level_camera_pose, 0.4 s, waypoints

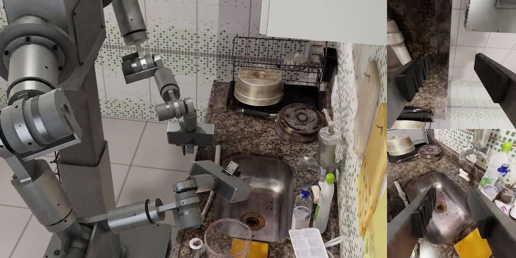R 151 1178 1228, 60 50 63, 72 0 -69, 37. L -5 1370 1564, 3 95 31, -100 0 10, 52. Base. Camera 1447, 0 63 78, 100 0 0
R538795557560550563572500431037 L499842641503595531400500510052 B500500500

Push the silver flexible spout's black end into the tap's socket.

R538795557560550563572500431036 L499842641503595531400500510051 B519495500
